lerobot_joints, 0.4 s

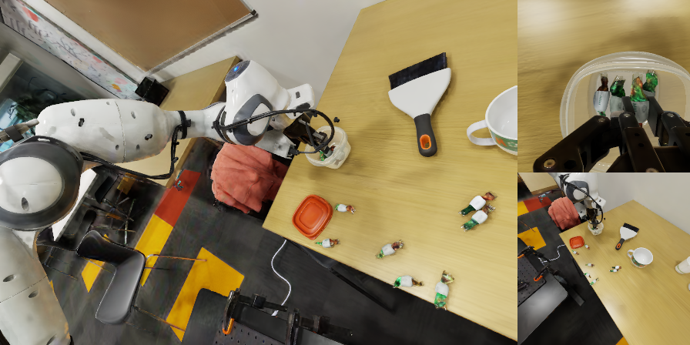R joints 8 46 -15 -101 18 145 6, 649 -64 57, 0 0 -100, 42 91 0, 19. Camera 239 -514 631, 37 72 -59, 26 -69 -67
{"j1.pos": 8.4, "j2.pos": 45.6, "j3.pos": -15.0, "j4.pos": -100.8, "j5.pos": 17.9, "j6.pos": 145.3, "j7.pos": 6.4, "grip.pos": 21}

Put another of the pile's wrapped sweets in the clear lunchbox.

{"j1.pos": 8.8, "j2.pos": 46.4, "j3.pos": -15.3, "j4.pos": -99.7, "j5.pos": 17.6, "j6.pos": 144.9, "j7.pos": 7.7, "grip.pos": 0}
